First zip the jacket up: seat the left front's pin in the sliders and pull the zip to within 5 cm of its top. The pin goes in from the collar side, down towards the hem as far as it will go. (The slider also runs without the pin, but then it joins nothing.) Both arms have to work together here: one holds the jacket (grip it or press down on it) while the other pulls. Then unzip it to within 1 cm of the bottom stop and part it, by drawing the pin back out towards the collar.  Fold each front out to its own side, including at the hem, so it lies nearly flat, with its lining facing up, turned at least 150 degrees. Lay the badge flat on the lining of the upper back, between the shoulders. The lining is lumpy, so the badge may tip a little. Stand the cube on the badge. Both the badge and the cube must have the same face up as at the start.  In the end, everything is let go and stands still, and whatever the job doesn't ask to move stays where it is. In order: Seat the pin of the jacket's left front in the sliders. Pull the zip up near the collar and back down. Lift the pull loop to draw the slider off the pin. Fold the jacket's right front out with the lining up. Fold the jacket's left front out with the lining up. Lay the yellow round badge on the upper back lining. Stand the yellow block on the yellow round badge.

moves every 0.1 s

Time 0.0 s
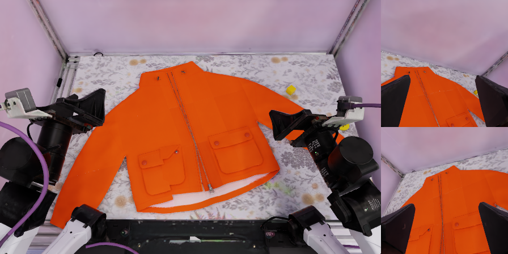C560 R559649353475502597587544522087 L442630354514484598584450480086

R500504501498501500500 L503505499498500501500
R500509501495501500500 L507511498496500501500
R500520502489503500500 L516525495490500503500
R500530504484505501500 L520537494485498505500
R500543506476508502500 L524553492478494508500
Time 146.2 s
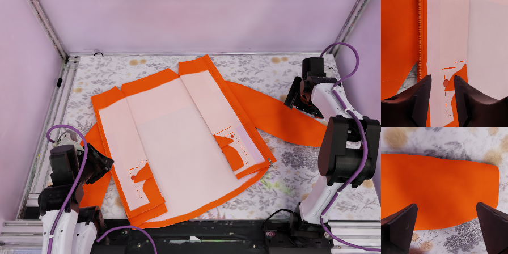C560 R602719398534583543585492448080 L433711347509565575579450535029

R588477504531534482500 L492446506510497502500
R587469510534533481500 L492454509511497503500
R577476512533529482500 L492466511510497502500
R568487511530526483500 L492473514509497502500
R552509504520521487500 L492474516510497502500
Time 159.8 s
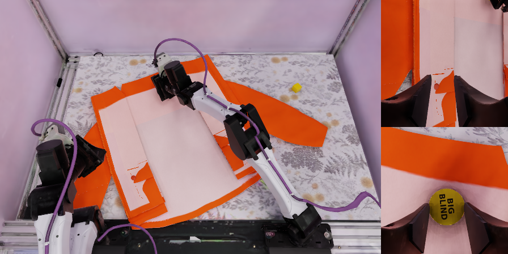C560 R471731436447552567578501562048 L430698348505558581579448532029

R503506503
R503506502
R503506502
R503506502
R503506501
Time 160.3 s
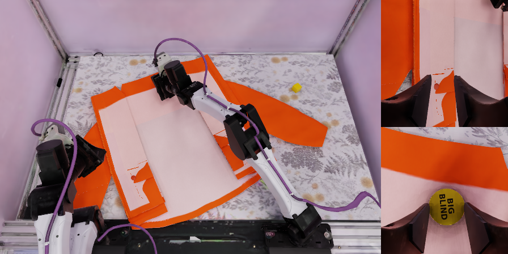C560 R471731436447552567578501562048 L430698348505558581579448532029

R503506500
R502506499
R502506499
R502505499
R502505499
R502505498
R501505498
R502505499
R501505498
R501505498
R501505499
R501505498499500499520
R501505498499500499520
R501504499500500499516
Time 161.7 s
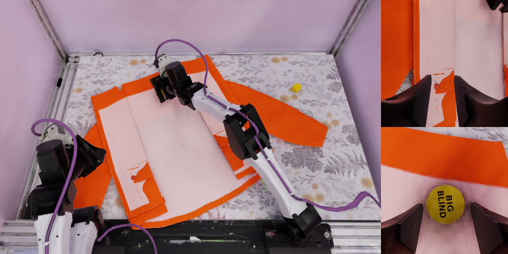C560 R471734436447554566578501562066 L430698348505558581579448532029

R499496500
R498493500
R498493500
R499493500
R499493500
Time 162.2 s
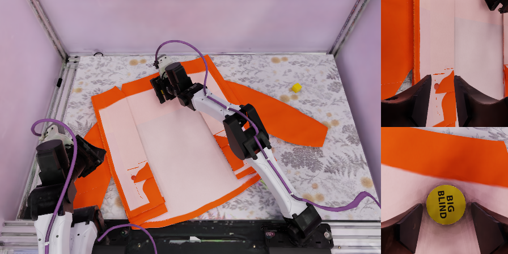C560 R471735436447553566578501562066 L430698348505558581579448532029

R499493500
R503486493
R506479487
R512471484
R516462486
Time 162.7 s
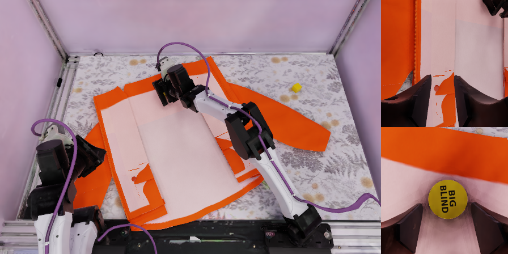C560 R475735432449556565578500562066 L430698348505558581579448532029

R522456494502501503500
R525449500504501504500
R535443507505501505494
R541440512506501506494
R548443512507500506500
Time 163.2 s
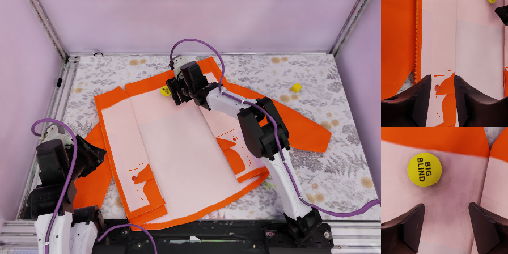C560 R490729429453560565581500559061 L430698348505558581579448532029

R550447511507499506500
R552455509507498506500
R552458510508497506500
R562461511509497506500
R570461512510497506500
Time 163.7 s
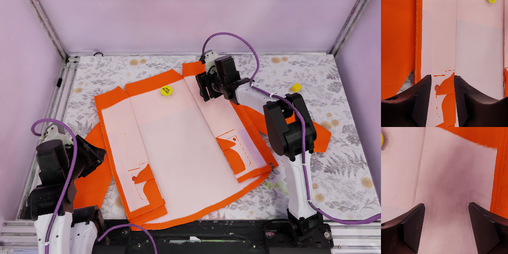C560 R518727430456563565584502555061 L430698348505558581579448532029

R582460513511497506500
R589460514511497506500
R590462515511496505500
R588463514511495504500
R580466511510494503500
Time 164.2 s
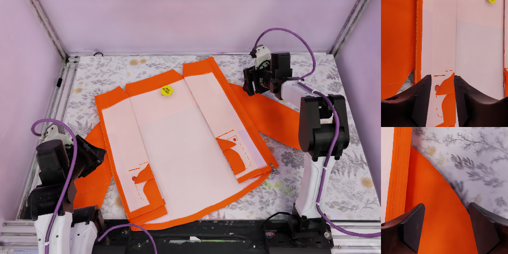C560 R559724434460560569588504548061 L430698348505558581579448532029

R573470506508493502500
R562474504507492502500
R555475507508492502500
R551482511508492502500
R550495511507493502500
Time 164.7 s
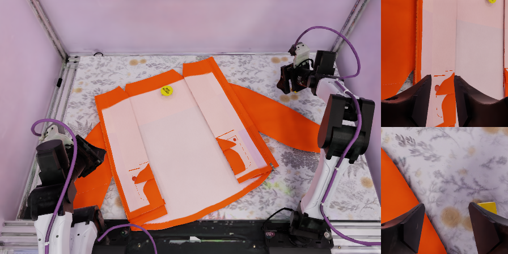C560 R589720434461558572588502547061 L430698348505558581579448532029

R545509510504493502500
R541518507503494502500
R528511507503494502500
R516502509505493502500
R504491511506493502500
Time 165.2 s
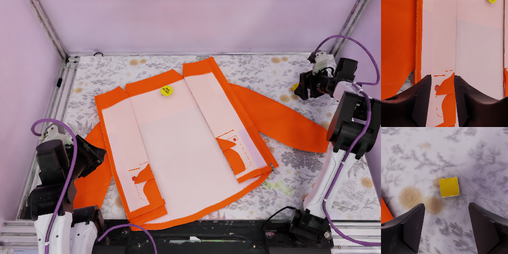C560 R606730433461559570589504546061 L430698348505558581579448532029

R498485512507493501500
R494485511506494502500
R494486510506495502500
R494486510505495502500
R494486510505495502500
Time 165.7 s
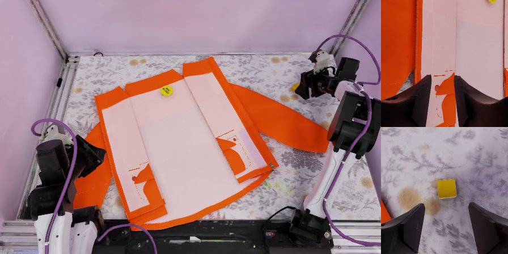C560 R606729434459557571588503548061 L430698348505558581579448532029

R495488509505496502500
R496494505503497501500
R497500501
R498501501
hold
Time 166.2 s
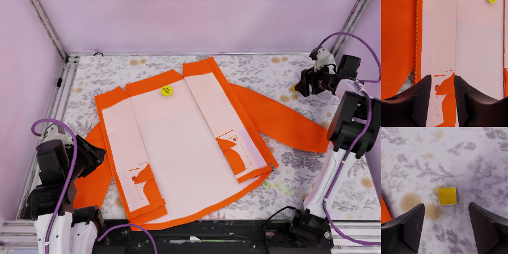C560 R605727436456555571586503551061 L430698348505558581579448532029

hold
hold
hold
hold
hold
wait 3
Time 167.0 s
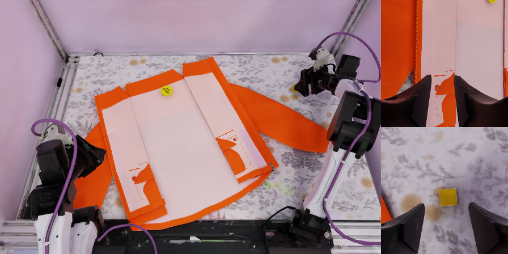C560 R605726436456554571586503551061 L430698348505558581579448532029

hold
hold
R499507503500499500500
R497514506500498500500
R495523510500496500500
R492528513499495500500
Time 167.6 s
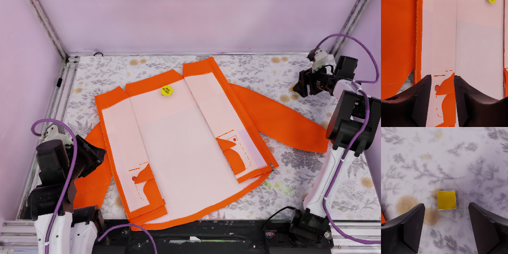C560 R604731438455555570585503552061 L430698348505558581579448532029

R492523511500496500500
R493515509501497501500
R495507506
R498502506
R499500505
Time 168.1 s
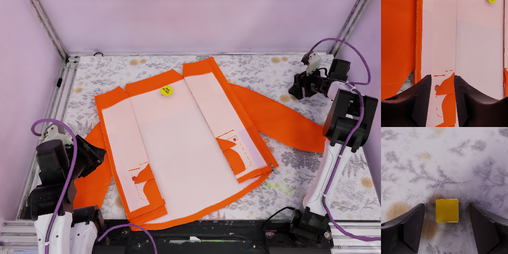C560 R603737440453555569584502554061 L430698348505558581579448532029

R498500503
R498500502500499501460
R498500501500499501460
R498500501500499501467
R497501500500499501490
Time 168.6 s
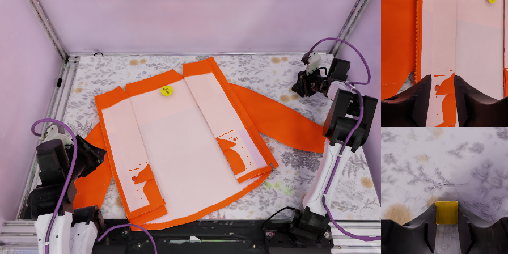C560 R603737441453555570584502555026 L430698348505558581579448532029

R498501499500499501491
R498501499500499501491
hold
hold
hold
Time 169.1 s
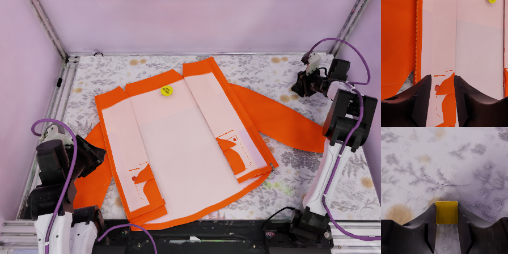C560 R602737441452554569583502555026 L430698348505558581579448532029

hold
R500496500
R500492500
R500473500
R500455499
R500453499
R500454498
